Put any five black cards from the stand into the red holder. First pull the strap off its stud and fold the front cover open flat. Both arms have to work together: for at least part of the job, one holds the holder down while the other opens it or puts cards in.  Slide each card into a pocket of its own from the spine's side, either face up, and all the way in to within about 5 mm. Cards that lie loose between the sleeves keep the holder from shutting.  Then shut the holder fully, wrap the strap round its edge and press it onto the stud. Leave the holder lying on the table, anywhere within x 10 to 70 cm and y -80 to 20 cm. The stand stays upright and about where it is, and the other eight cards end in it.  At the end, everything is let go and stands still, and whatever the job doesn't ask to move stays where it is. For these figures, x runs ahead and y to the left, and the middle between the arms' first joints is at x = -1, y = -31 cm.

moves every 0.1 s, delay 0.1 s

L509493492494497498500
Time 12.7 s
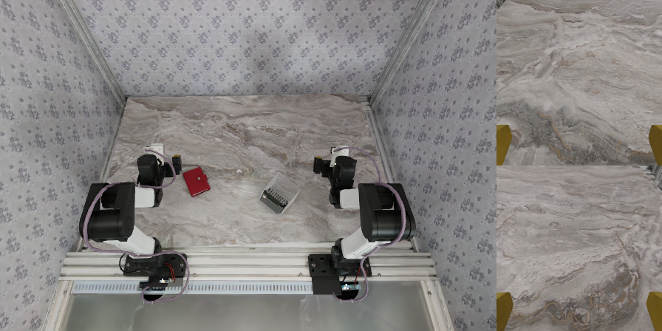C560 R584723386513547588599494489093 L420722387492547588600503508093

L519485483487494496500
L526478477483491494500
L523473476481488493500
L518487470476485494500
L515500463472484494500
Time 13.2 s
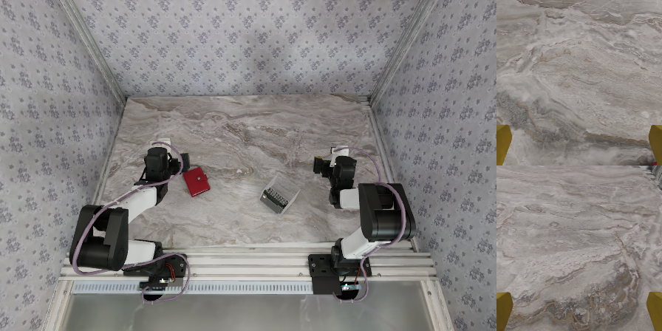C560 R584723386513547588599494489093 L432714383494558582600498509093

L516505459471484495500
L515502459472483495500
L516500461474483495500
L516503462474483496500
L514510462475484497500
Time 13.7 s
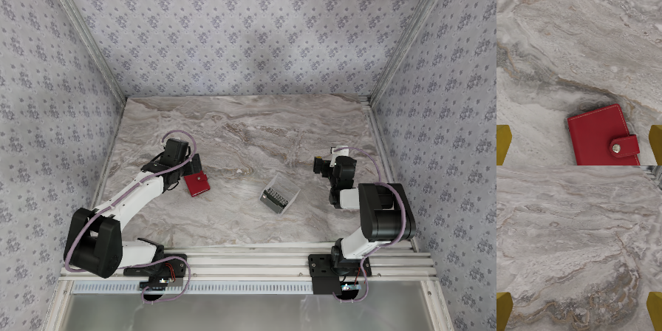C560 R584723386513547588599494489093 L445712372492582557597493522093

L510511464477485498500
L507508469480487499500
L503503478486490500500
L504503482489492499500
L504503483490493499500
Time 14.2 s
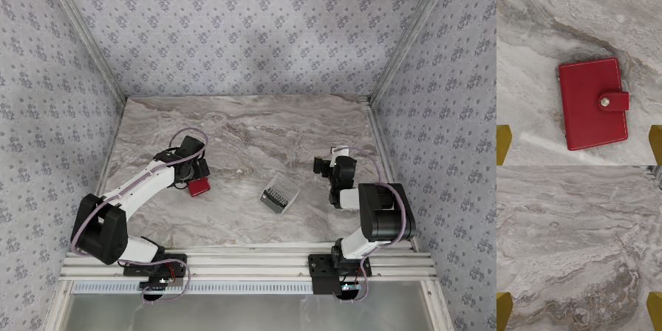C560 R584723386513547588599494489093 L449715364489592539594497534093

L506502485491494499500
L506501488491495499500
L506500489492495499500
L505501489492496500500
L505501488492496500500
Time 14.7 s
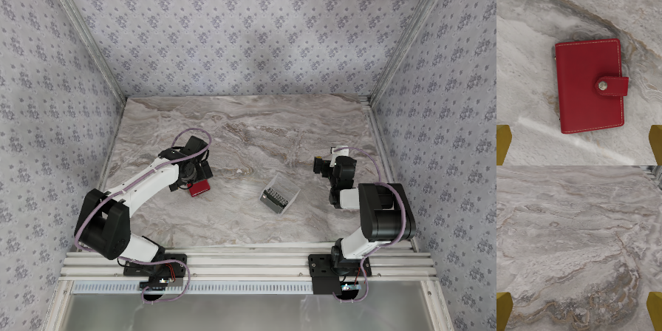C560 R584723386513547588599494489093 L452717360490595530592497539093

L504500489493497500500
L501499491494497500500
L500498493496498501500
L499498494496498501500
L498497495497498502500
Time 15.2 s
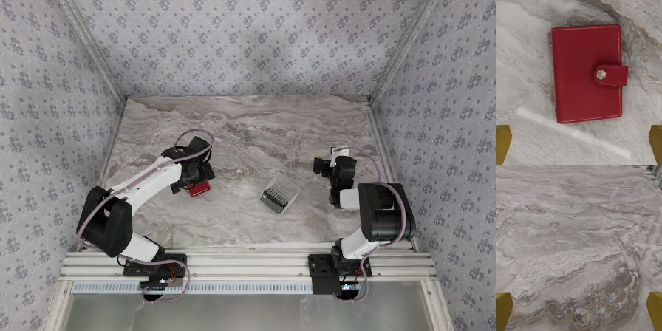C560 R584723386513547588599494489093 L454718359491596527591497541093

L498497495497498502500
L498497495497499502500
L498498496498499502500
L498499497
L498500498
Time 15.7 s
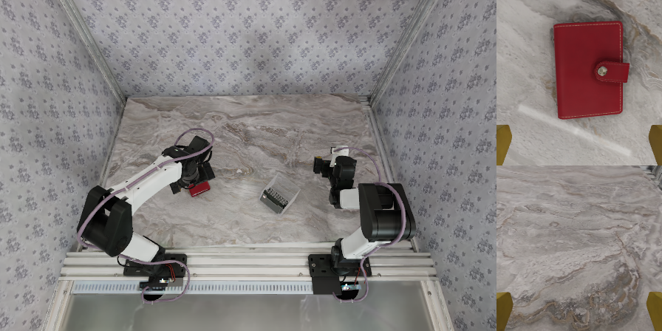C560 R584723386513547588599494489093 L454717358490596525591499542093

hold
hold
hold
hold
hold
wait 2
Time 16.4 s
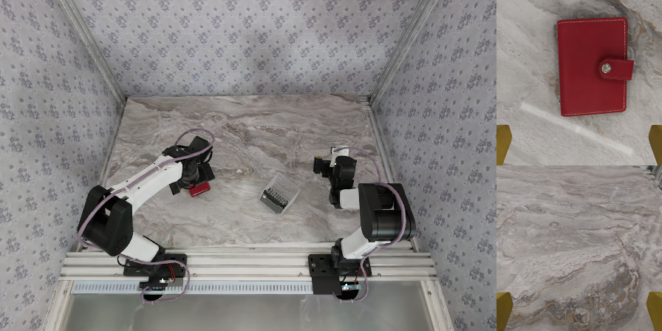C560 R584723386513547588599494489093 L453717357490597524591499542093

hold
hold
L503512503
L507525505
L506524504
L506529503
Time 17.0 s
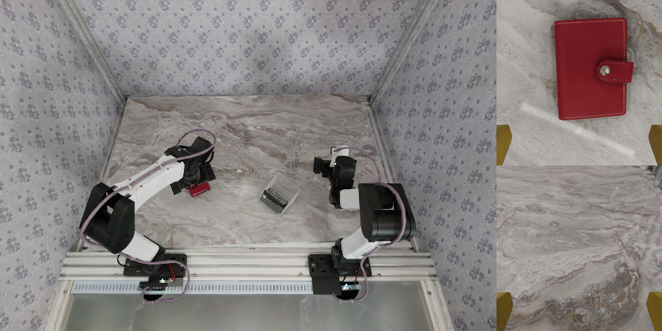C560 R584723386513547588599494489093 L454720358488597523591501542093

L505528504
L506529504
L504524502
L501520503
L499518503
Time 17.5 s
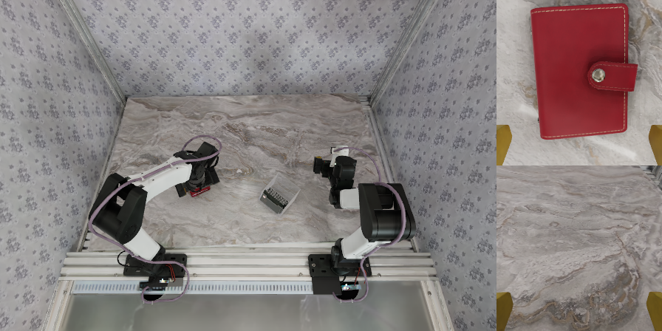C560 R584723386513547588599494489093 L457728359489597524591501541093

L498519502
L497519500
L497518500
L496515499
L496515499
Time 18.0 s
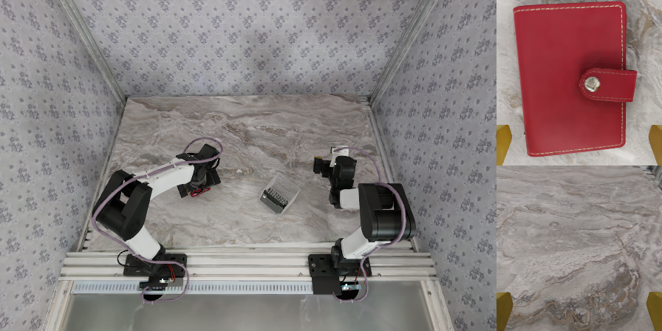C560 R584723386513547588599494489093 L457732361489596524591500541093

L495515499
L495514499
L495512498
L494510498
L494509497
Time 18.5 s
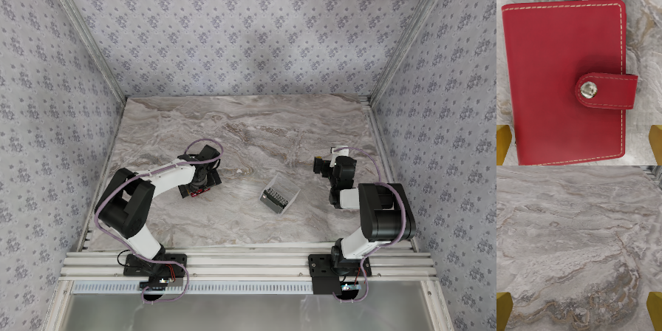C560 R584723386513547587599494489093 L458733361489596525591499541093

L494509496
L494509496
L495508497
L498504499
hold
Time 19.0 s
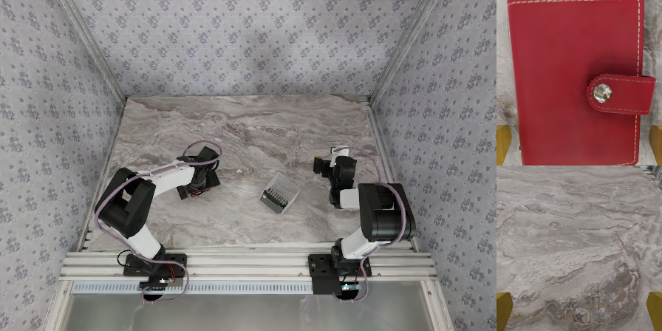C560 R584723386513547587599494489093 L456735361489596524591500542093

hold
hold
hold
L500500499499500499495
L500500499499500499495
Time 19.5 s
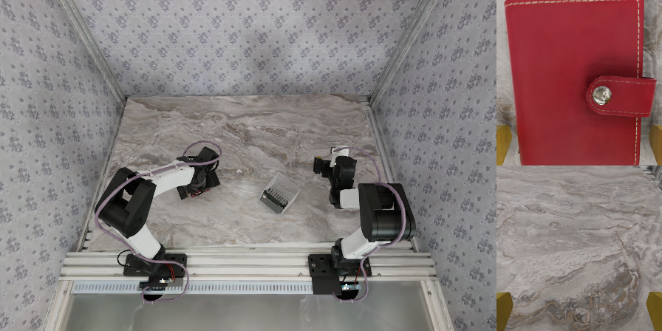C560 R584723386513547587599494489093 L456736361489596524591500542091

L500500499499500499492
L501500499499500499492
L502500498499500499492
L501500498499500499492
L501500499500500500492
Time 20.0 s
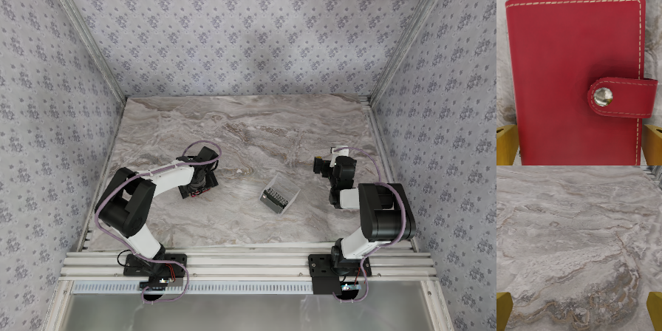C560 R584723386513547587599494489093 L456736361489596524591500542079

L501500499500500500492
L500500500500500500492
L500500499500500500495
L500500499500500500495
L501500500500500500506
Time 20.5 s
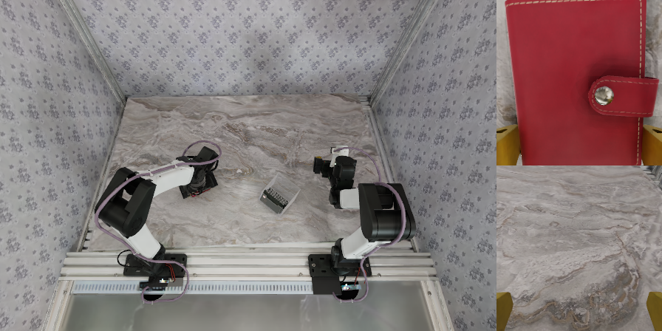C560 R584723386513547587599494489093 L456736361489596524591500542076

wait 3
L500497500
L500495500
L514492503500501500500
L528489505500502500500
L538489508500503500500
L539490510
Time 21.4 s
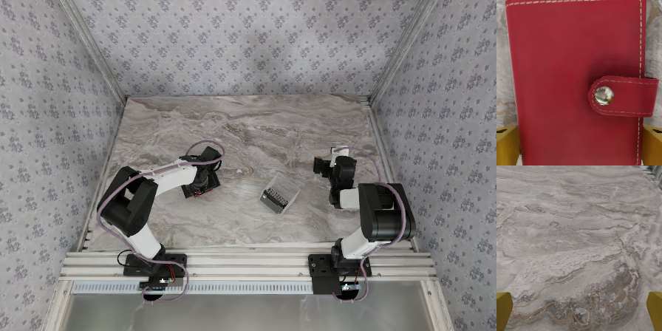C560 R584723386513547587599494489093 L460735361490597523592500539076

L529493508501500500500
L521495506
L517496506
L516496507501498500500
L514496507
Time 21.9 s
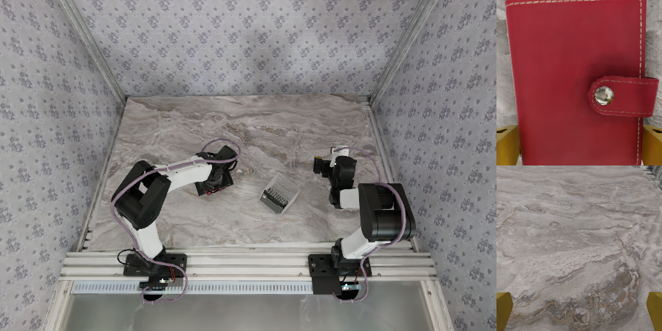C560 R584723386513547587599494489093 L472735362492597523593499536076

L512496507
L512495507502499501500
L512496506
L510498505
L506500505
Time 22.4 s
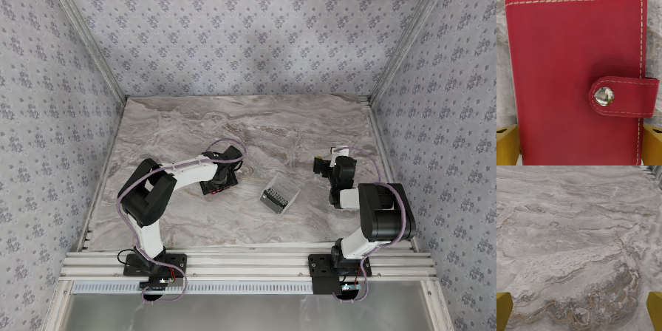C560 R584723386513547587599494489093 L475736363491597524593500536076

L504500506
L504500506
L504500506
L505500506
L505500505
L504500505
L502500504
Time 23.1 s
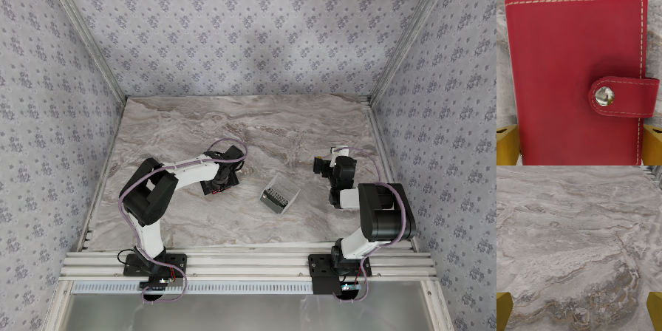C560 R584723386513547587599494489093 L475736363491597523593500536076

L502500503
L502500503
L501500503
L501500503
L501500503
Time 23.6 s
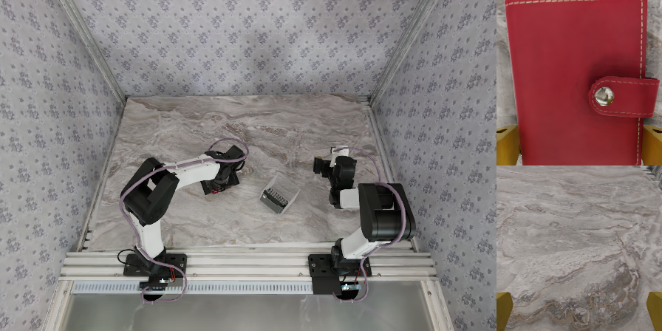C560 R584723386513547587599494489093 L476736363490597524593501537076

L501500503
L501500502
L501500502
L501500502
L501500502
L501500502
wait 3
L501500502500500499518
L501500502500500499518
L499500500500501500511
L497500496
L496500496
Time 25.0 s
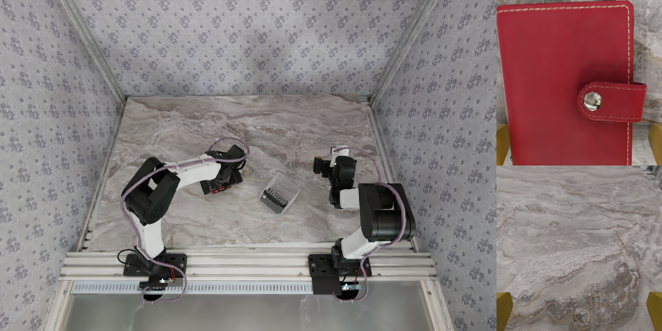C560 R584723386513547587599494489093 L477736365491596526593499536092

L496500496
L496500496
L497500496
L497500496
L497500496
L497500496
L498500496
L498500497
L498500497
L498500497
L499500497
L498500497
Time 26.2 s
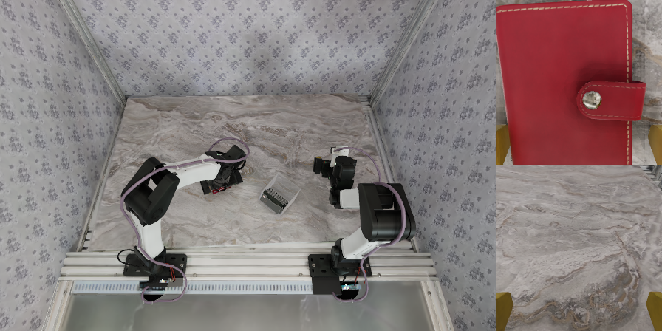C560 R584723386513547587599494489093 L477736365491596526593499536092

L498500498
L498500498
L499500498
L499500498
L499500498
L499500498
L499500498
L499500498
L499500498
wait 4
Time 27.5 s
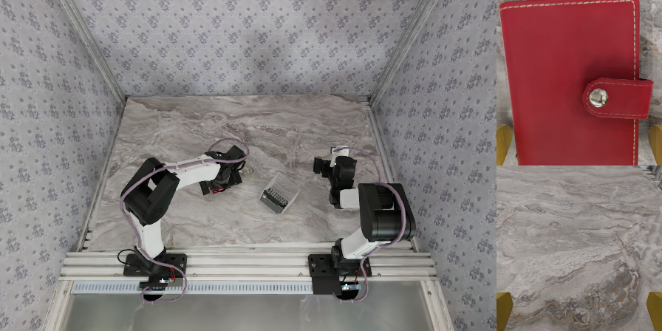C560 R584723386513547587599494489093 L476736364491596525593500535092

hold
R486494499499492499500 L501494500
R472488497498485498500 L501488500
R473487497498486498500 L501488500
R465482498499481498500 L502474503
R461482498498479497500 L505460506502499498500
R468484500498482497500 L508460510504499496500
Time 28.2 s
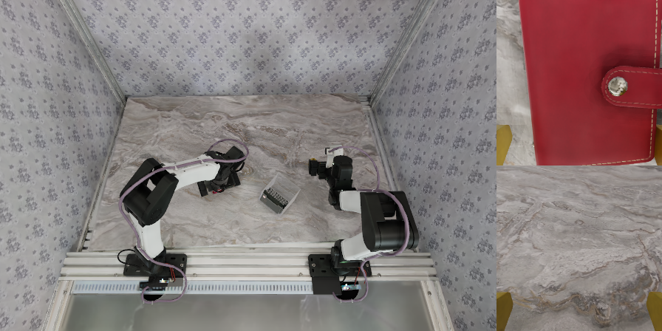C560 R575721384499550586600492506093 L474734361487597520593505535093

R464479502499480497500 L506464514506501487495
R461479501499478497500 L499474513505502480495
R453479499498474497500 L494480513504503474492
R449478498498472497500 L496484516506504471492
R449480497498472497500 L504486519508507468492
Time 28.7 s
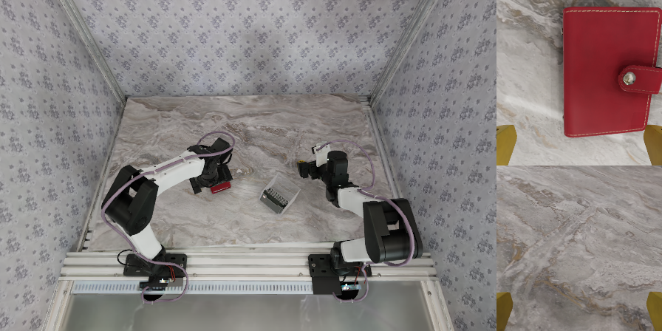C560 R561717383478554581594490532093 L468727360503598517591490539082

R449482495498471497500 L508487522510508467492
R449485494498471497500 L509487524511509466492
R449487494497471496500 L509487526512509466492
R449492493497471496500 L509487526513509466492
R449497492495471496500 L508487526514509466492
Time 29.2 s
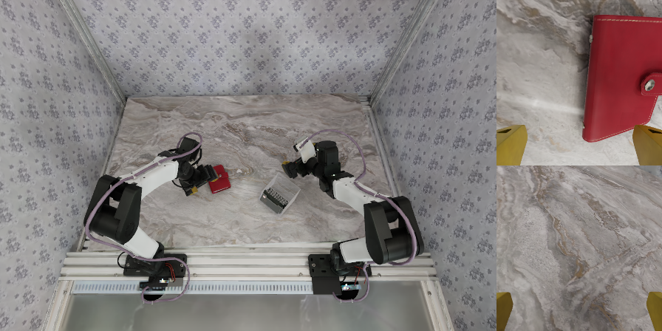C560 R544712383456556570580488559093 L463729360533593515584464541069

R450500491495471496460 L511484525515509474492
R450500491495471496460 L514482524515508482492
R451501490496470497460 L516482522515507489492
R451502489496470497480 L513486520513506492492
R451505488495470497490 L510488518511505494492
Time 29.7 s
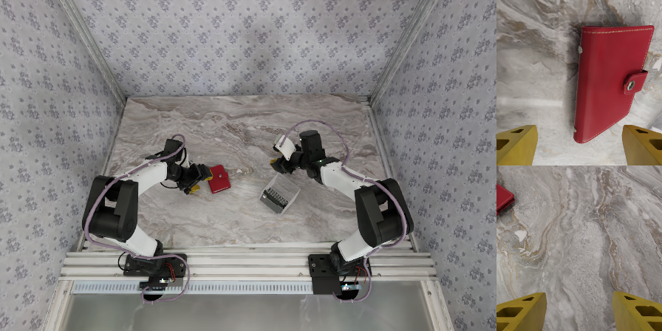C560 R526712381439562549554489583040 L463728362553583516575445537055

R451506487495470497500 L508488518511504495492
R452508486495470497500 L507490517510503497492
R453510485494471497500 L505492515508502498492
R453512484494471497500 L503494512506501499492
R454514483494471497500 L501495508503500499492
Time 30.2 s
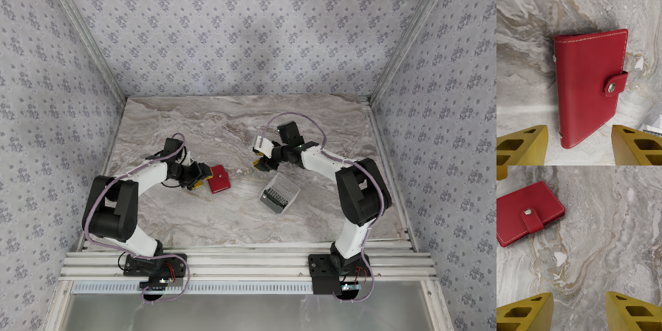C560 R507716380429567523522490597035 L465726365557580520574439530040

R470510484494478498500 L501497506502499500492
R473511484494480498500 L501498504501499500492
R476510484494481498500 L500498503500499500492
R472510486494481498500 L499499503500499500492
R480509485494485499500 L499500501499499500492
